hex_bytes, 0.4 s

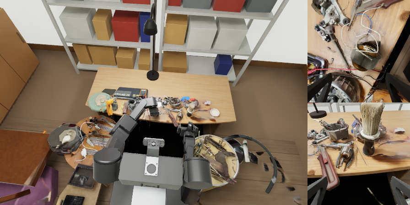R 277 1205 603, 8 39 92, 100 3 -10, 99. L 29 1177 730, 10 95 30, 18 28 -94, 87. Camera 1283, 2 83 56, 100 -2 0

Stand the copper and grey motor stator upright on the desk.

80080080080080080002C8E87F587968663CAA0215
